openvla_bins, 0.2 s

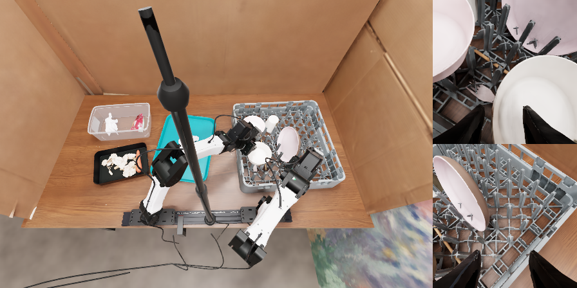R 355 88 845, 46 -13 88, 75 58 -31, 40. L 175 8 998, 64 11 76, 56 62 -56, 36. Camera 1018, 1 -48 -88

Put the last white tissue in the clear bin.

128 128 128 128 128 128 110 121 122 113 126 126 132 100
